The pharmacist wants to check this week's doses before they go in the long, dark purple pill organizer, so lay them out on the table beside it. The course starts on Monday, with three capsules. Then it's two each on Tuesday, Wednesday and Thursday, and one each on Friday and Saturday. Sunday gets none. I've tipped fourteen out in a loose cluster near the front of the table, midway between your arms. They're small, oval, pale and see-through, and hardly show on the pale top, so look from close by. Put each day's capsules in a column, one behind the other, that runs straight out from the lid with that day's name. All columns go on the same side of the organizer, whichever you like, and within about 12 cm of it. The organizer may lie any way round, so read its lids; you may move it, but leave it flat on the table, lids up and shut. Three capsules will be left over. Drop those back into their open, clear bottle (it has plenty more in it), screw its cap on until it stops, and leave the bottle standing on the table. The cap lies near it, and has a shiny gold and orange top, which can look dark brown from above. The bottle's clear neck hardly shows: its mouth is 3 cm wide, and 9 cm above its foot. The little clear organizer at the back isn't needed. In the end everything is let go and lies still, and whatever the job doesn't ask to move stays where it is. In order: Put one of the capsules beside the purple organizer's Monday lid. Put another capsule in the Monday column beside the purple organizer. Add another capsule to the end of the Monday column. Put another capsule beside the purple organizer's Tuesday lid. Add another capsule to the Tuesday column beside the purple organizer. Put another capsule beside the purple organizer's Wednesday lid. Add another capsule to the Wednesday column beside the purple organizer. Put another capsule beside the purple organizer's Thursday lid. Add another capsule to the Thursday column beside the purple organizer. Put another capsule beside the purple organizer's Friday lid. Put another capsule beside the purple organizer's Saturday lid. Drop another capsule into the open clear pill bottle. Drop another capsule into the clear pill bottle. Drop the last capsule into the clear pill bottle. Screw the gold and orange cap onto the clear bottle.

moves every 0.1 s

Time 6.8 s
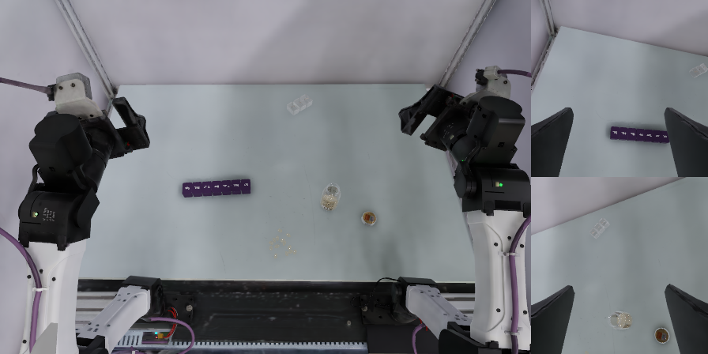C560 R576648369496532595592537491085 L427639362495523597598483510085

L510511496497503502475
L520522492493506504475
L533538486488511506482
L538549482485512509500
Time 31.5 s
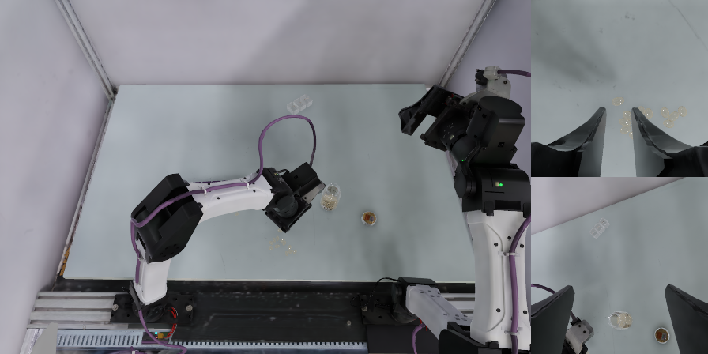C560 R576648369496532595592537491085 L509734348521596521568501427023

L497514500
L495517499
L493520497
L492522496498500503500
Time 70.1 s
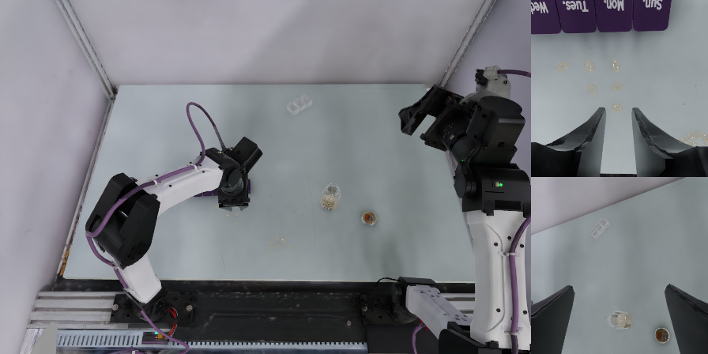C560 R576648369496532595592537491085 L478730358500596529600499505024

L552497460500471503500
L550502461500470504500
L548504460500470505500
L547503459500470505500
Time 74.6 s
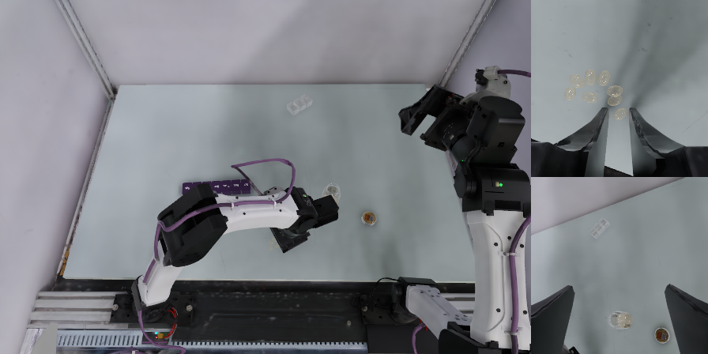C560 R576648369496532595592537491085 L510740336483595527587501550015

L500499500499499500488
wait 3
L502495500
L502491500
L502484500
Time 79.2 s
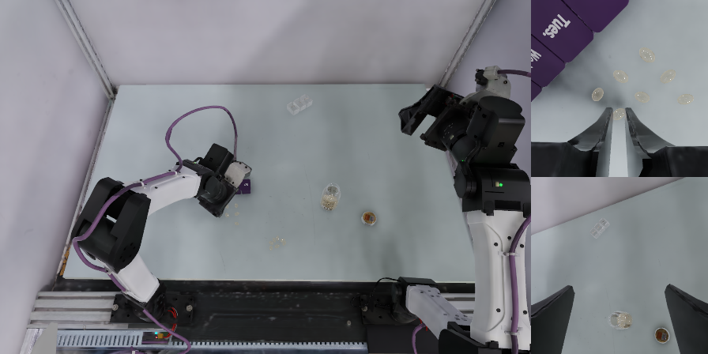C560 R576648369496532595592537491085 L463739360518596523577501437011

hold
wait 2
L500500500499500500514
L500500500499500500513
L500500500499500500512
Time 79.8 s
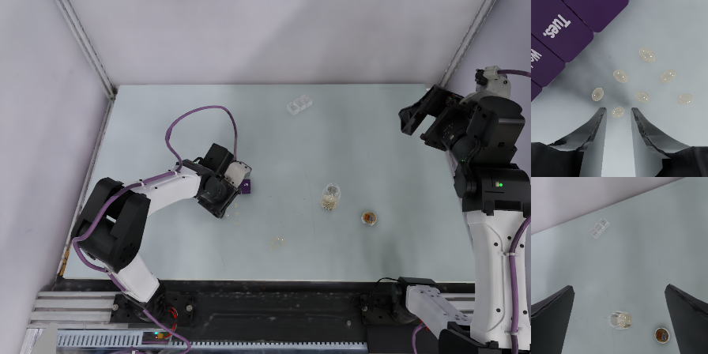C560 R576648369496532595592537491085 L463739360518596523577501437023

hold
hold
hold
hold
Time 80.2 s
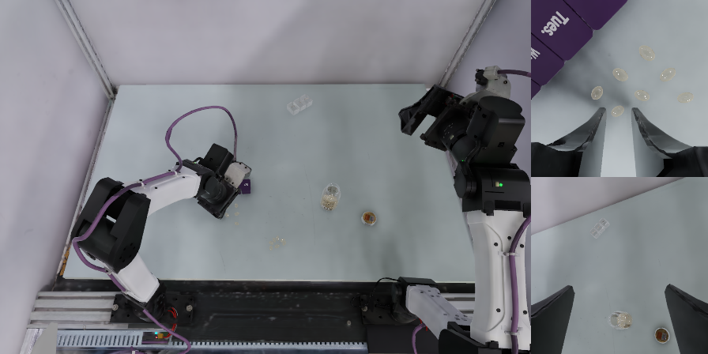C560 R576648369496532595592537491085 L463739360518596522577501437023

L500496501
L501493502
L501485502
L502478504
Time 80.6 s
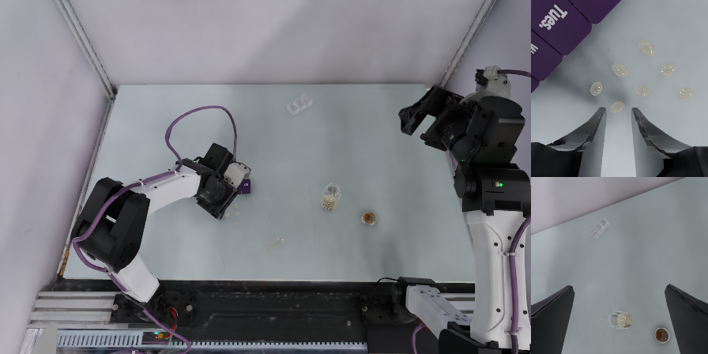C560 R576648369496532595592537491085 L463738359517596521577500437023

L509472500
L515468494
L532476481502499499500
L548485468
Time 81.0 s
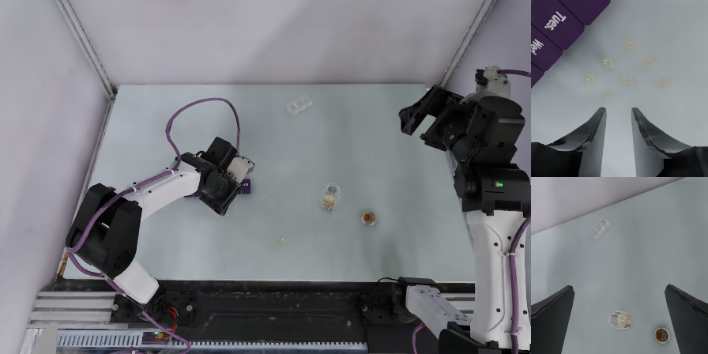C560 R576648369496532595592537491085 L468731357519596522576500435023

L557494461501496501500
L559497461501494501500
L557497466502491501500
L557500469502489501500
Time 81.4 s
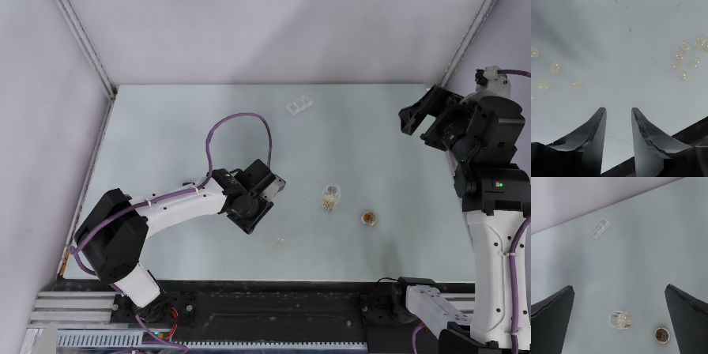C560 R576648369496532595592537491085 L485729344521596520574498433023

L550506472501489502500
L544510475502490503500
L527514486502491503500
L515517495503492502500
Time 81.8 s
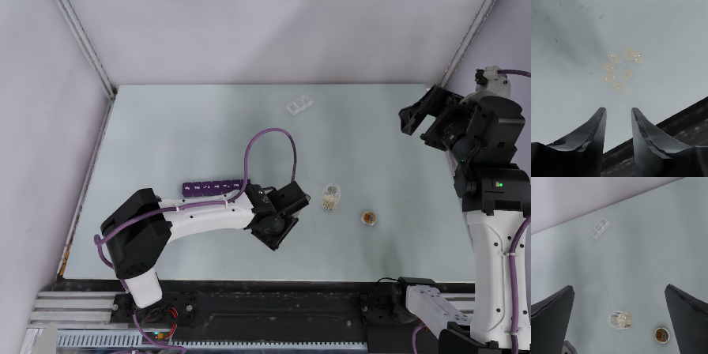C560 R576648369496532595592537491085 L500731334519596520576498435023

L505513502503493502500
L503509506504495501500
L502507505504497501500
L502507505504498501500
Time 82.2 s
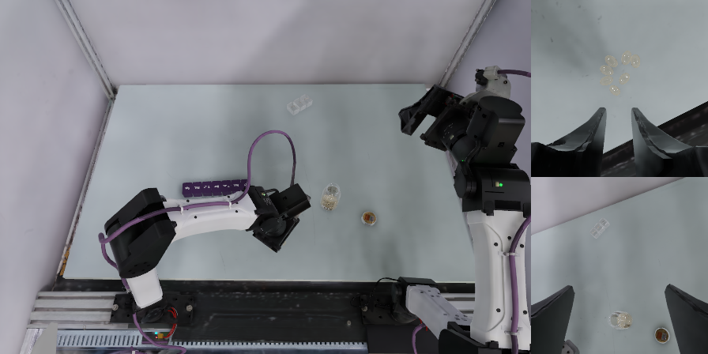C560 R576648369496532595592537491085 L501732334518596521579498438023

L501507504503498501500
L501507504503498502500
L500507503503498502500
L499506502
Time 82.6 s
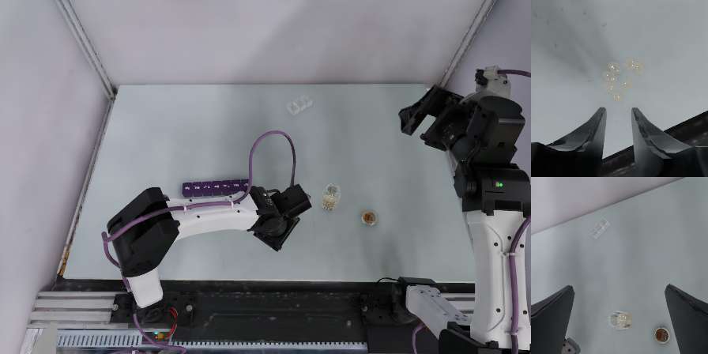C560 R576648369496532595592537491085 L501734335517596523580500440023

L499503501
hold
L499501498
L498501497
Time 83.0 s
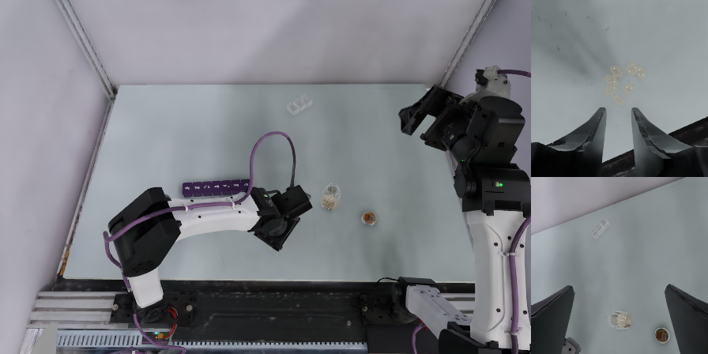C560 R576648369496532595592537491085 L501734336517595525580501440023

L498501498
L499501498
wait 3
L500504499
L499507499
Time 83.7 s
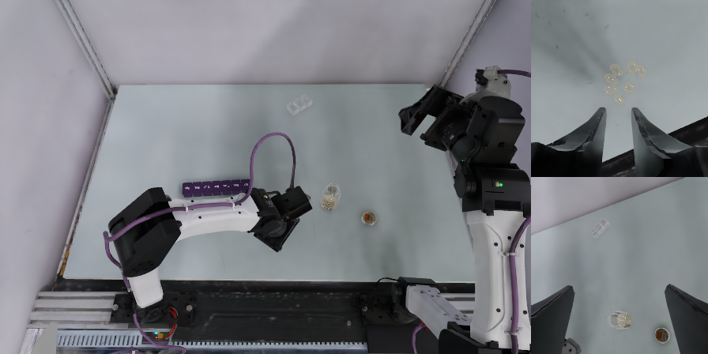C560 R576648369496532595592537491085 L501735335516596524580502440023

L499510499
L500511500
L502511501
L502511501
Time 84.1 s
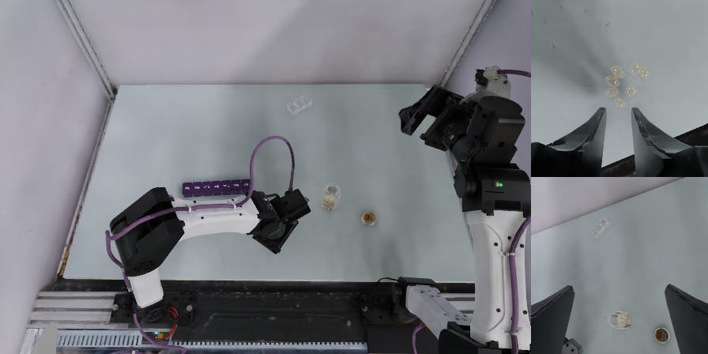C560 R576648369496532595592537491085 L500737335516596524580502440023

L502511501
L502508501
L503505501
L503502501
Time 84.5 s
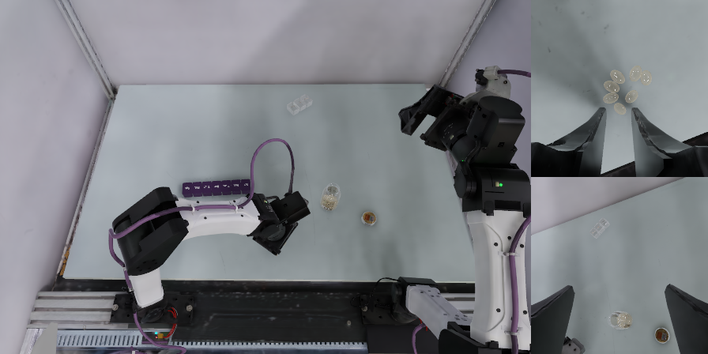C560 R576648369496532595592537491085 L500739335516596524580502440023

L502502501
L501502501
L501502501
hold
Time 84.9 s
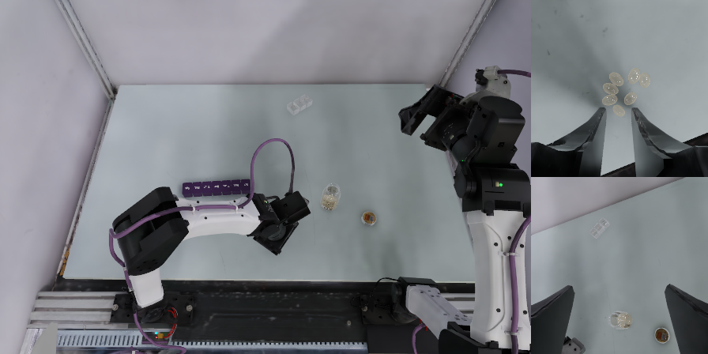C560 R576648369496532595592537491085 L501740335516596525580502440023

hold
hold
hold
hold
L500500499499500500483
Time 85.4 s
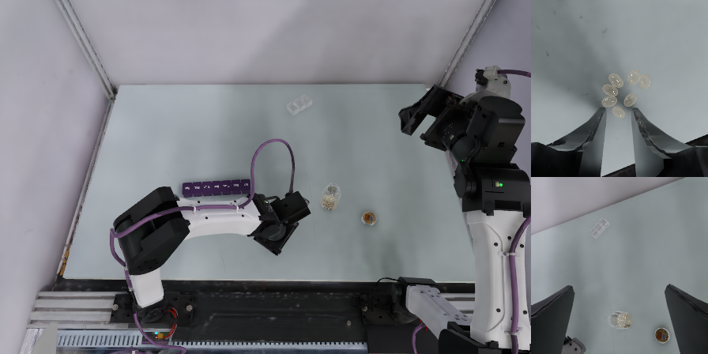C560 R576648369496532595592537491085 L501740335516596525580502440023

L500500499499500500483
L500500499499501500488
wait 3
L500496499
L500492500
L500484500
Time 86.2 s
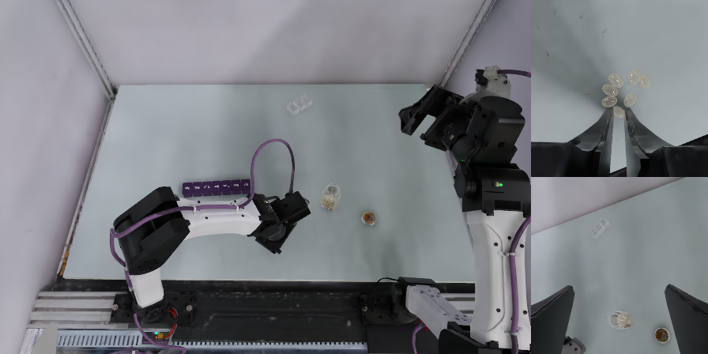C560 R576648369496532595592537491085 L501740335516596524580502440010

L500477500
L495469504
L492462509501502498491
L477465522502506497491
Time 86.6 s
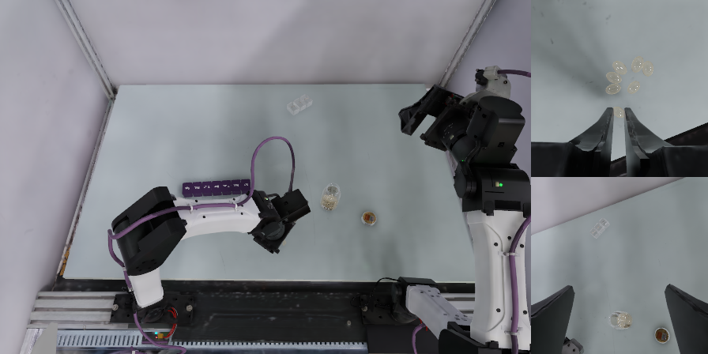C560 R576648369496532595592537491085 L498737334514597521579502439010

L462470534503509496491
L450478541503512497491
L442488539502515499491
L444492536501518499491
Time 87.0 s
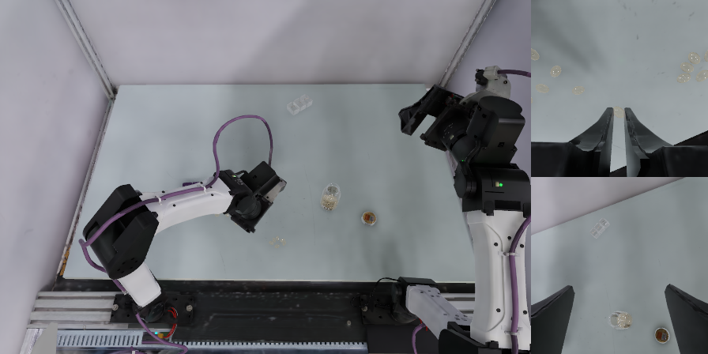C560 R576648369496532595592537491085 L485732345516596522577502436010

L447492536501520498491
L448491536502521497491
L448490536502522497491
L452493531502521498491
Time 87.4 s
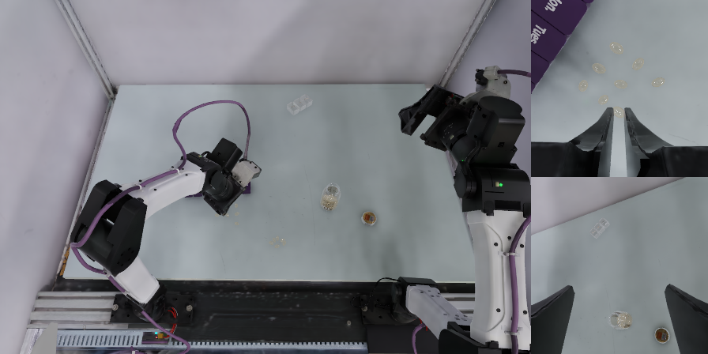C560 R576648369496532595592537491085 L468732358519596519569500428010

L456495528502520498491
L473504519502517498491
L487513513501514497491
L499516508501510497491
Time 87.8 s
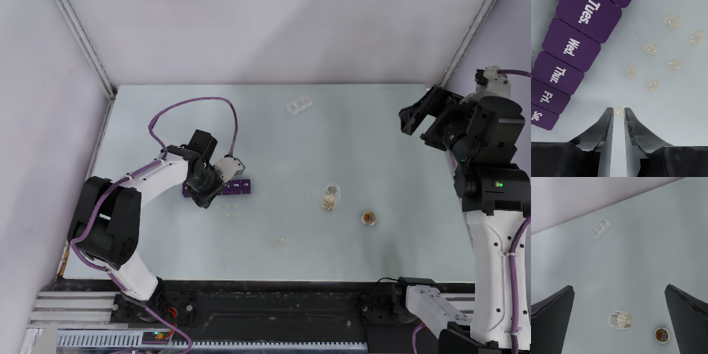C560 R576648369496532595592537491085 L455735365521597516558500419010

L503515505501507497491
L502511503501503497491
L501507504502502497491
L501503504502501497491
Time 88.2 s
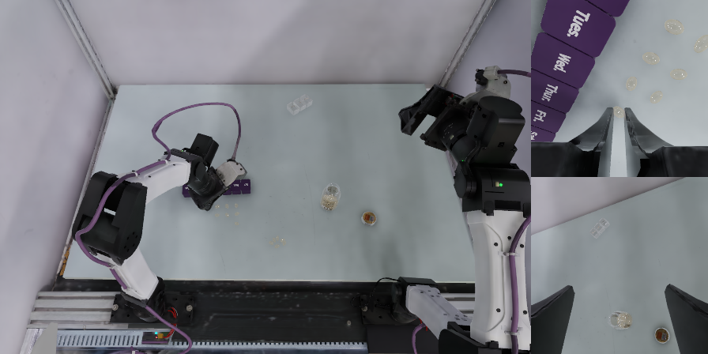C560 R576648369496532595592537491085 L456739365522596515555500417010

L501501503501501497491
L501500503
L501500502
L501500502
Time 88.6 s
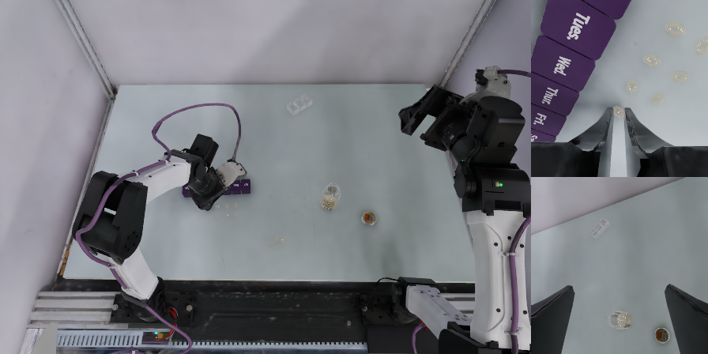C560 R576648369496532595592537491085 L456739365523596515555500416010

L501499502
L500499502
hold
hold
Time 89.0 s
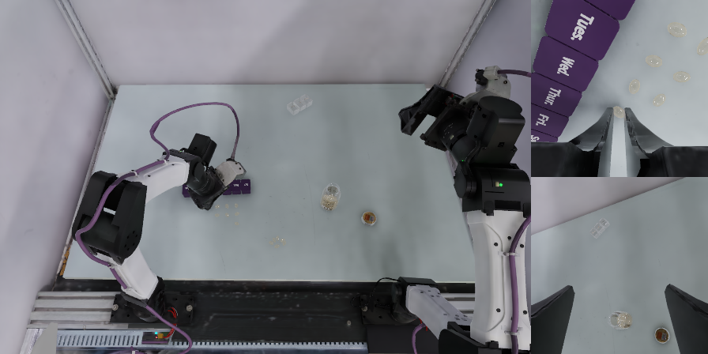C560 R576648369496532595592537491085 L456739365524596515555499416009

hold
hold
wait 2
L500499500501499500514
L500499500501500500513
